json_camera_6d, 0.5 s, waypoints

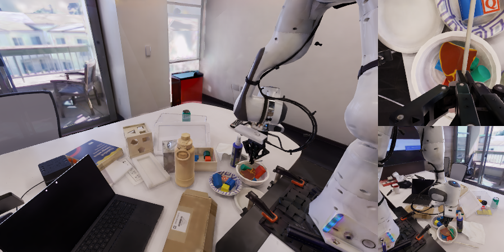R 291 164 854, -10 93 36, -59 -35 73, 4. Camera 667, 1 -88 -48
{"arm": {"position": [0.291, 0.164, 0.854], "rotation": [-0.800, 0.143, -0.583, -0.592, -0.346, 0.727], "gripper": 0.004}}

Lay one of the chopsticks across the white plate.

{"arm": {"position": [0.208, 0.201, 0.768], "rotation": [-0.966, 0.017, -0.258, -0.253, -0.280, 0.926], "gripper": 0.000}}
